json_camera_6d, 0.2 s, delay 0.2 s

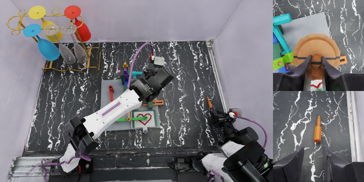R 430 113 802, -9 -80 59, 99 -11 0, 34. L 73 -37 731, 11 -38 92, 98 18 -5, 16. Camera 839, 1 -37 -93
{"right": {"position": [0.430, 0.113, 0.802], "rotation": [-0.064, -0.589, -0.805, 0.994, -0.113, 0.004], "gripper": 0.034}, "left": {"position": [0.073, -0.037, 0.731], "rotation": [0.145, -0.909, -0.391, 0.983, 0.177, -0.048], "gripper": 0.016}}

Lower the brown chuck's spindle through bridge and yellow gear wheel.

{"right": {"position": [0.441, 0.108, 0.801], "rotation": [-0.043, -0.585, -0.810, 0.996, -0.090, 0.012], "gripper": 0.034}, "left": {"position": [0.074, -0.040, 0.729], "rotation": [0.136, -0.907, -0.399, 0.983, 0.173, -0.059], "gripper": 0.000}}
